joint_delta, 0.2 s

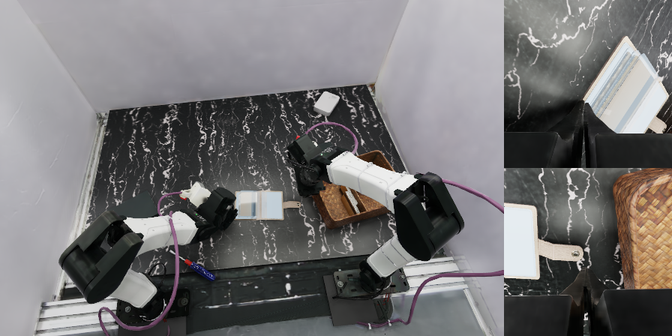R joints 30 88 57 -40 8 27, 270 -162 71, 36 3 -93, 3 -100 -2, 0. L joints -48 88 33 1 -21 -83, 252 69 18, 63 -18 -76, 49 -67 56, 0. Camera -143 26 891, 54 -4 -84, -10 -99 -2

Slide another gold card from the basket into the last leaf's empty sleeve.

R449459513426535402500 L500511500493498501500
